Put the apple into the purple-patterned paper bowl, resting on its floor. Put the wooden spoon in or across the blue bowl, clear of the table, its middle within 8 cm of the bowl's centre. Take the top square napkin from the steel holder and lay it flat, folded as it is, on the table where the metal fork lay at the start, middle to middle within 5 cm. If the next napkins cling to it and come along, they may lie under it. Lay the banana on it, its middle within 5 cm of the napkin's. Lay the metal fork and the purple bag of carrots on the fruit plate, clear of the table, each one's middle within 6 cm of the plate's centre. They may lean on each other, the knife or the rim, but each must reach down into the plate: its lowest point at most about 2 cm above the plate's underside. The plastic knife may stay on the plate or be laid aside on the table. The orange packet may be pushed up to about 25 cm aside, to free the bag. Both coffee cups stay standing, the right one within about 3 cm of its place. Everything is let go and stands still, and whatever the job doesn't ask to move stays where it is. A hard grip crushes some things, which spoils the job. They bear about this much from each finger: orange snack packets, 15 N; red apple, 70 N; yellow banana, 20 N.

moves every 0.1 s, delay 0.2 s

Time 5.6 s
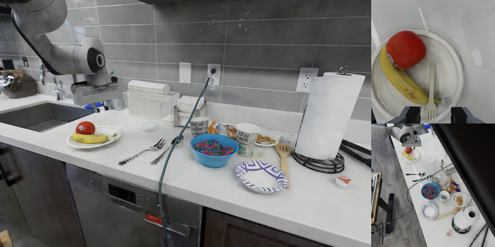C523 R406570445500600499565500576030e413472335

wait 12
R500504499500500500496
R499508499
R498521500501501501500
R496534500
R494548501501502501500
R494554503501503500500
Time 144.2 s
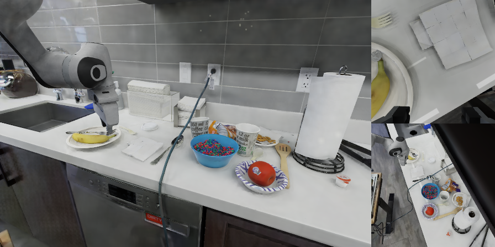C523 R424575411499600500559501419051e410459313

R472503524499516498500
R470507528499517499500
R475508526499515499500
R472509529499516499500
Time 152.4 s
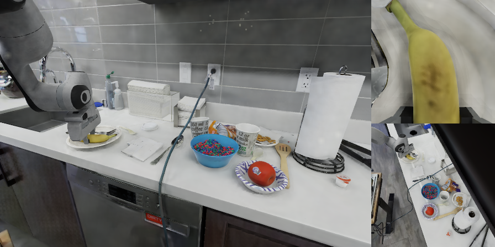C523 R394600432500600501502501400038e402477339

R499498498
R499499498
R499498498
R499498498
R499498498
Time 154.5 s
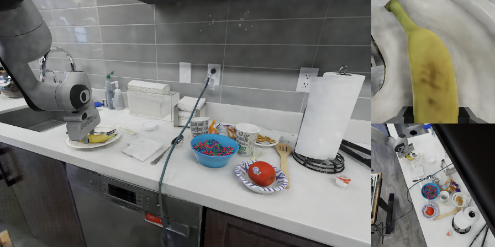C523 R393599431500600500501500400034e401476339

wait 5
R500501501500500500506
R500502501500500499506
R500502501500500499505
R500502501
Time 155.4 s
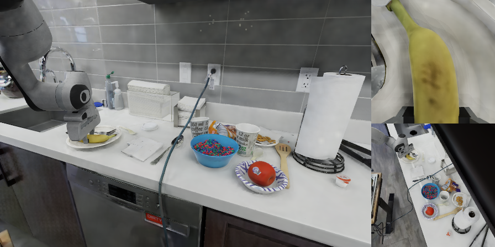C523 R393599431499600500502500400036e402476339

R500502501500500499495
R500502501500500499495
R500502501500500499495
R500502501
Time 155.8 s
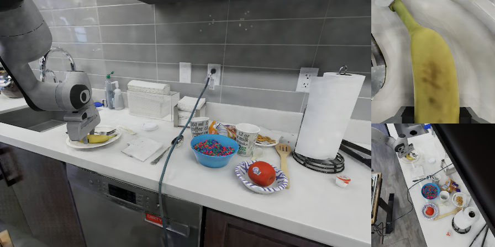C523 R393599431499600500502500400035e402476339

R500502501
R500502501
R500502501
R500502501
R500502501
R500502501
R501502501
R501502501
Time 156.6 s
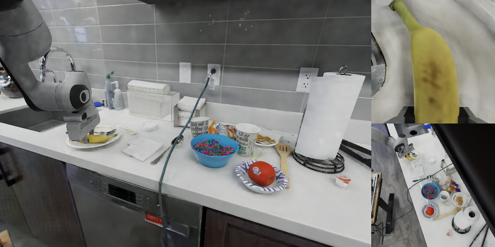C523 R393599431500600500502500400033e401476339

hold
hold
hold
R500499501
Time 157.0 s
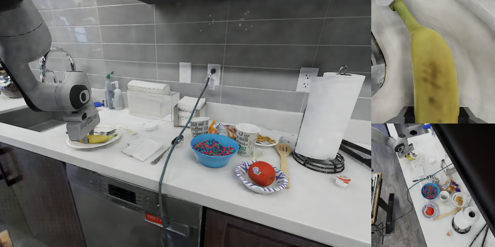C523 R393599431500600500502500400033e401476339

R500497500
R501492499
R501486498
R503477497
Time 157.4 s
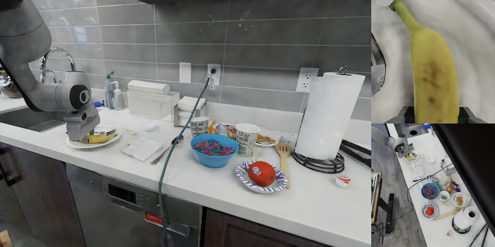C523 R393600431500600501502501400033e401476339

R505467495
R506460493
R507456491
R506461489
R506468488
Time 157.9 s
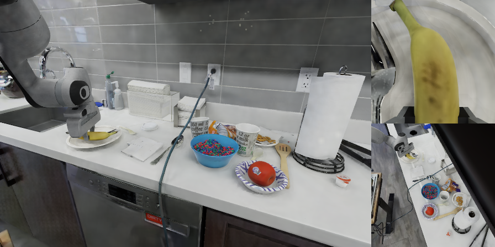C523 R394594432501600501501501400033e401474337

R504479488
R503486488
R502490489
R502491489
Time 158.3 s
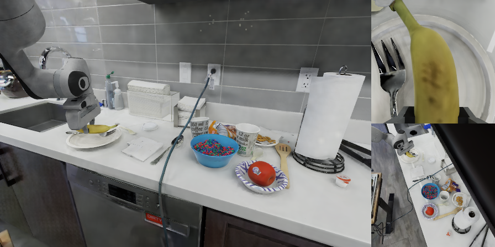C523 R395588432501600502501502400033e402471333

R502491490
R502490490
R502490491
R501492493
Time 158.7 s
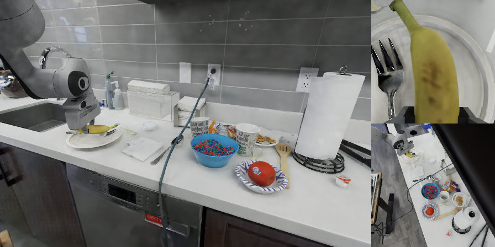C523 R396588431501600501501501400033e402470333

R500495496
R499499498
R498501500
R498503501
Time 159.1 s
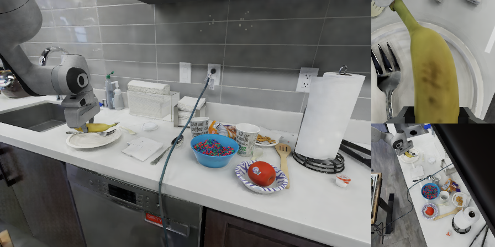C523 R396585429501600501501501400033e402469330

R499502502
R499502503
R500502503
R500502503
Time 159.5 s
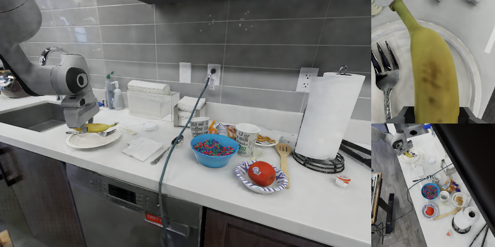C523 R396585429501600500502500400033e403468330

R499502503
R499502503
R499502503
R499502503
R499502503
R499501503
R499501503
R499500504
R500500503
R500500502
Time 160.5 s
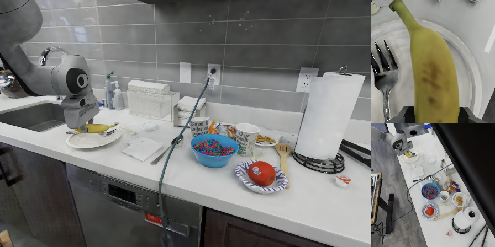C523 R396585429500600500502500400033e403469330

hold
hold
hold
R505499499500498500500
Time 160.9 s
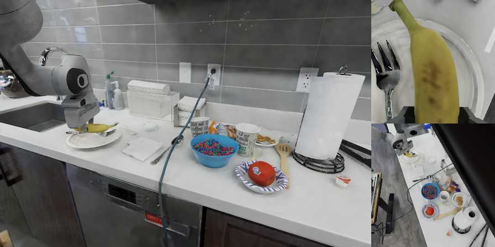C523 R396585429500600500502500400033e403469331

R509498497500497500500
R522497494500493500500
R533495490501490499500
R543493486501487499500
R548491482501486499500
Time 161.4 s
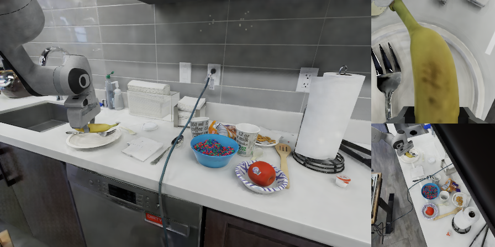C523 R399585430500600500507500400033e404469331

R542490479500488499500
R541489477500487498500
R540488475501487498500
R534489476501488498500
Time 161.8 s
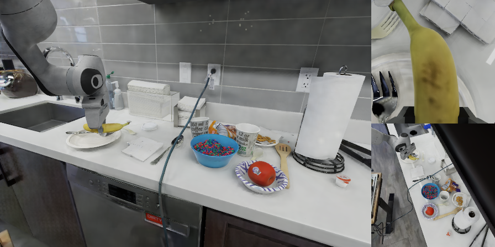C523 R412585429500600501520501402033e408468330

R537491475501488498500
R540493475501487498500
R535495477501489498500
R538497477500489497500
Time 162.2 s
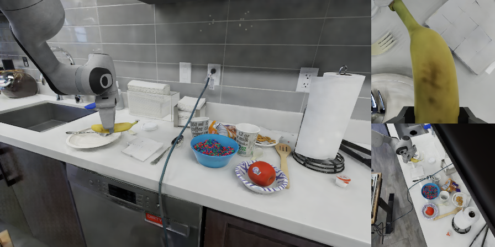C523 R424584426500600502532501405033e411467328

R539499477500488497500
R534499478500489497500
R537501478501489497500
R539503478501488498500
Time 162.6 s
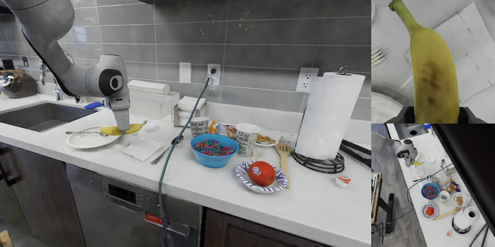C523 R436584423501600502543502410033e415466326

R533503480500490498500
R531507481500491498500
R526509484500492498500
R519510487500493498500
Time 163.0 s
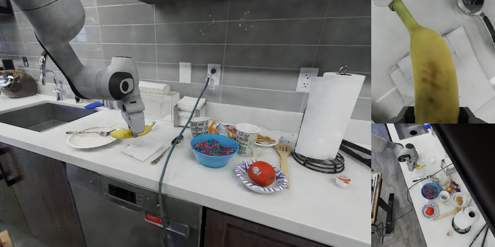C523 R447585419502600503553502415033e418467326

R512514489500495498500
R507516491499497498500
R504517491
R502512492
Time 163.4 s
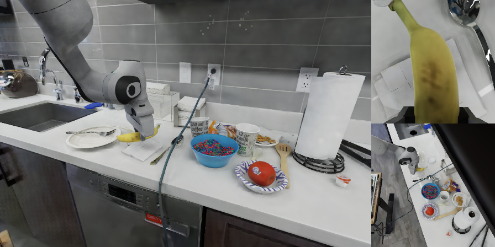C523 R454588417502600504558502418032e421468326

R502510493
R502509493
R502509494
R502509494
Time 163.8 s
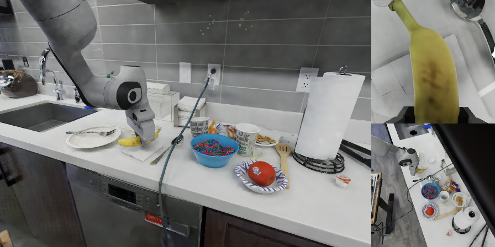C523 R454592417502600503558502419032e421469328

R502509494
R502508494
R502506494
R502503494
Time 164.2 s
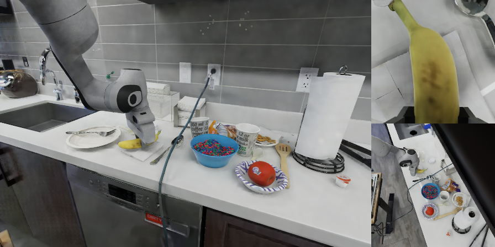C523 R454595417502600504558502419032e422470330

R502501494
R502500494
R502500494
R502500494
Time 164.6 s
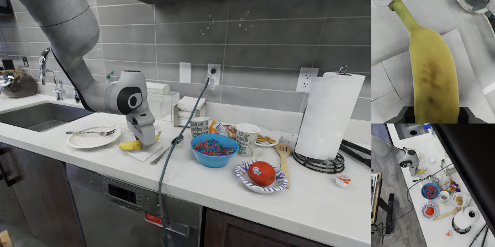C523 R454596417502600503558502419032e422471330

R501500494
R500500495
R499499496
R499498497
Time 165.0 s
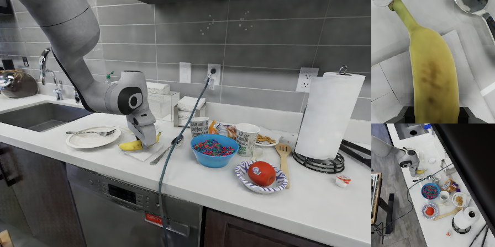C523 R455596416503600503559501419032e422471330

R498497498
R499497499
R499497499
R499497499
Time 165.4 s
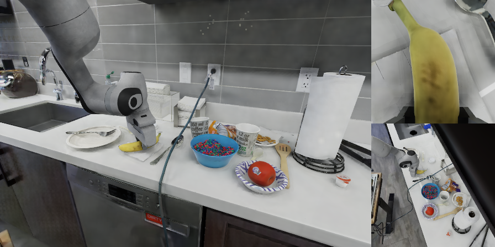C523 R455597415504600503560500420032e422471330

R498497499
R498498499
hold
hold
hold
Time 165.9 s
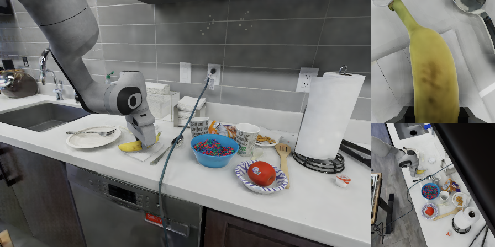C523 R454596415504600503559500420032e422470330

hold
hold
hold
hold
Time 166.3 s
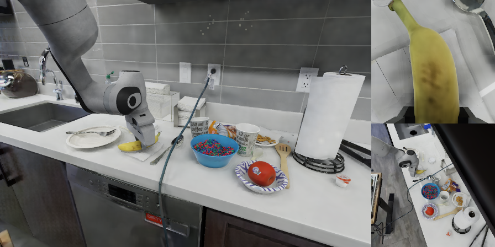C523 R454596415504600503559500419032e422470329

R501502501
R501503501
R501503501500499501522
R501503501500499501522
R501503501500499501513
R501503501
R500503501
